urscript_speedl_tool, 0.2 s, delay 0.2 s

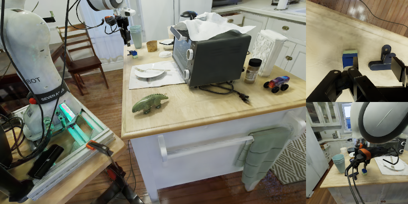R -211 305 1052, -1 100 2, -48 -2 88, 55. Camera 396, -7 62 78, 99 11 0

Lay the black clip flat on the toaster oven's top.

speedl(in_tool([-0.009, 0.034, 0.009, 0.01, -0.01, -0.01]), a=5)
rq_move(96)
